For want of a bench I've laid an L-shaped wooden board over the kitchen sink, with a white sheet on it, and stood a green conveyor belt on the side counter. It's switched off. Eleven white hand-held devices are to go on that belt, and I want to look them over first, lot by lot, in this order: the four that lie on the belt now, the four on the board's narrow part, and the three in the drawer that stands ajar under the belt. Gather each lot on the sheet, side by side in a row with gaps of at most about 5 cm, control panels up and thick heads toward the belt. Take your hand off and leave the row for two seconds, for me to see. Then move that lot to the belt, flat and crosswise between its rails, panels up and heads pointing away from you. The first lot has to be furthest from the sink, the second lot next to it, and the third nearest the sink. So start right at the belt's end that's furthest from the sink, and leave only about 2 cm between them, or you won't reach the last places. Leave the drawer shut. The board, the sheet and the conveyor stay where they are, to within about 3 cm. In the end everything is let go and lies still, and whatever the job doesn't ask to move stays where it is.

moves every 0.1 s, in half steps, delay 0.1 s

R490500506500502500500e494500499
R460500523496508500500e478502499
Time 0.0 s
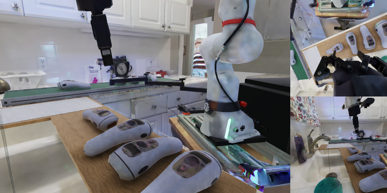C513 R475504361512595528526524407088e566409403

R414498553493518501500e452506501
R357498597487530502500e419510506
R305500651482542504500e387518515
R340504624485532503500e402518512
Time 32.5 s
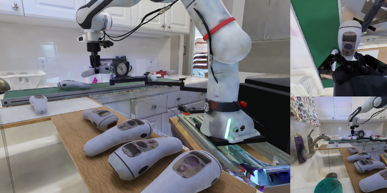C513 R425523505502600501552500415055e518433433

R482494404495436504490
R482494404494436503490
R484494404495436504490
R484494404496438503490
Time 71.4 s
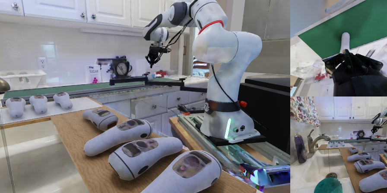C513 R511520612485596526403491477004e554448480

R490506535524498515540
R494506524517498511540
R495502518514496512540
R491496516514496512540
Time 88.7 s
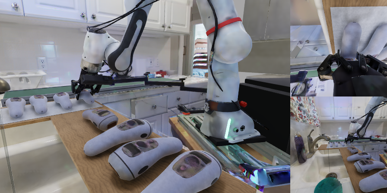C513 R421551461466589531419490442061e528423424

R495500502502502501516
R495500502502502501516
R496502503500500500515
R500504500500500500506
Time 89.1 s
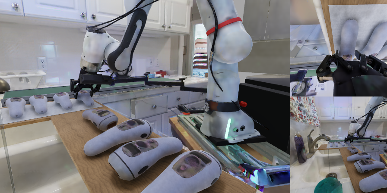C513 R420550462465588532419489442074e528423423

R503508499
R504510500
R503508499
R503506499
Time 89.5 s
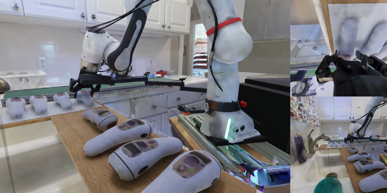C513 R420551462465588532419489442077e528423423

hold
hold
hold
R504484497
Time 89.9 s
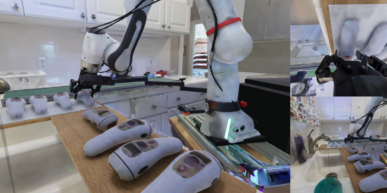C513 R420551462465588532419489442077e528423423

R507472495
R518432487
R529396480
R545366472
R560352469
R572350469501500494500
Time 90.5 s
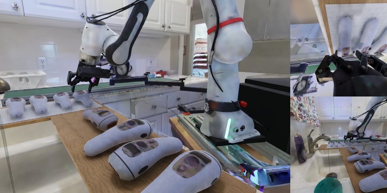C513 R419537459463587532419487442077e536418421

R579354468500498491500
R571400475500498491500
R560442483500498491500
R547482489498498492500
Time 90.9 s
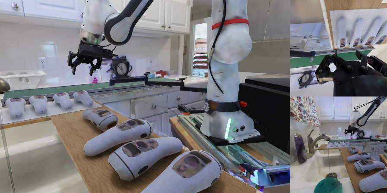C513 R424518456462586533419487443077e549412417

R538504493498498492500
R530508496498498492500
R527504497498498492500
R522500498499498493500
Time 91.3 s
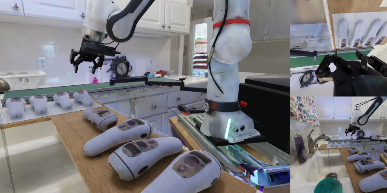C513 R427519456464588532419488442077e553411416

R515494497
R510492499
R505494498
hold
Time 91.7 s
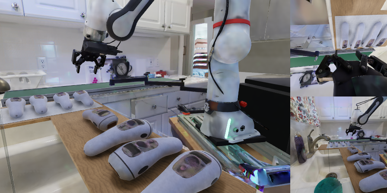C513 R429519455466588532419490442077e554411416

hold
R497504501
R497504501
R497502501
R495502502
R495502502
R495502502
R495502502
R495502502
R495502502
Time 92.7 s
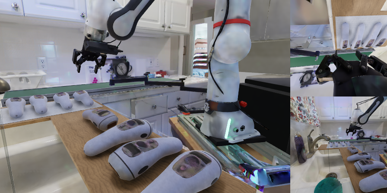C513 R429518455466588532419490442077e555410416

R495502502
R495502502
R495502502
R495500502
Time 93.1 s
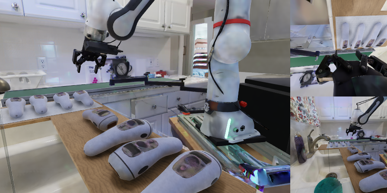C513 R429519455466588532419490442077e554410416

R495500502
hold
hold
hold
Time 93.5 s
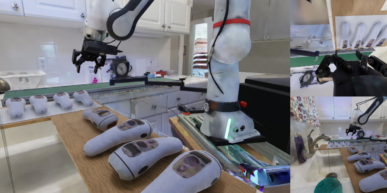C513 R429519456466588532419490442077e554411416

hold
hold
hold
hold
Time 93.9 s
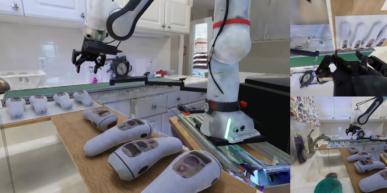C513 R429519456466588532419490442077e554411416

hold
hold
hold
hold
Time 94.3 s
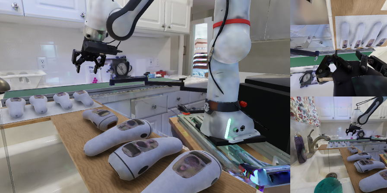C513 R429519456466588532419490442077e554411416

hold
hold
hold
R498510499e493502501
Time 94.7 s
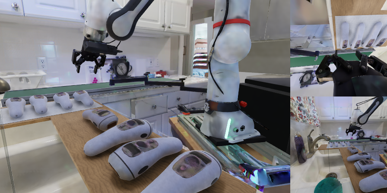C513 R429519456466588532419490442077e553411416

R490534501506500497500e469508506
R480568503511500492500e439518515
R469598503516498491500e413528521
R462610502515498490500e402536521
R463594500511498492500e413534521
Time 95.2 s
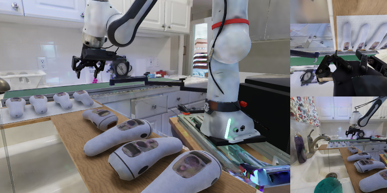C513 R428529456470587538419497441077e547413418

R468558500506498497500e440526513
R475524500
R482502499
R489492499
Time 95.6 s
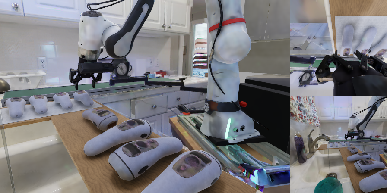C513 R425537457472588539419500441077e539416420

R492492498
R495494497
R497496496
R499498497
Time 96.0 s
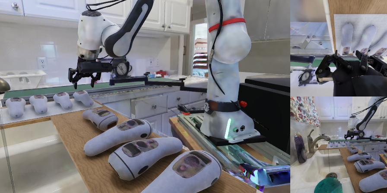C513 R424536457471587540419500441077e538416420

hold
hold
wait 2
R498514504
R494528506
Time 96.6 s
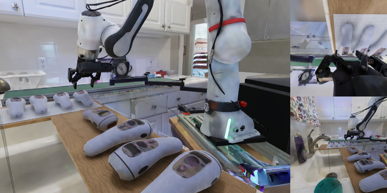C513 R423536456470587540420500440077e538416420

R490544510
R486554513
R481560517
R480560519
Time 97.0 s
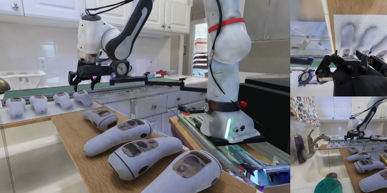C513 R423541457471587540420501441077e536418420

R479560518
R479560518
R480550516
R482542513
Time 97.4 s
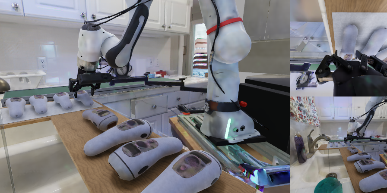C513 R422549459471587540420501441077e530421422

R484526509
R487514507
R494506503
R499502502
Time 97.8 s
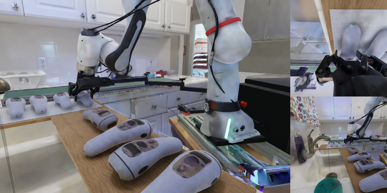C513 R421553460471587540419501441077e527423423

R500502500500500500460
R499502502500500500460
R499502502500500500460
R501502503500500500460
